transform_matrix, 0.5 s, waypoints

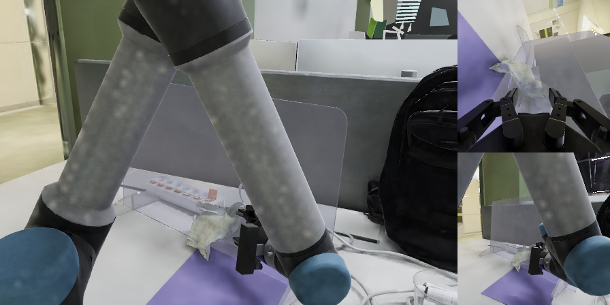R 475 -78 109, 60 79 -16, 26 0 96, 53. Camera -283 -409 555, 86 41 -31, 43 -90 0
matrix: -0.758 0.265 0.596 0.475 0.617 -0.003 0.787 -0.078 0.210 0.964 -0.162 0.109; gripper: 0.053

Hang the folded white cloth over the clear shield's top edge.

matrix: -0.758 0.266 0.596 0.484 0.618 -0.001 0.786 -0.050 0.210 0.964 -0.164 0.104
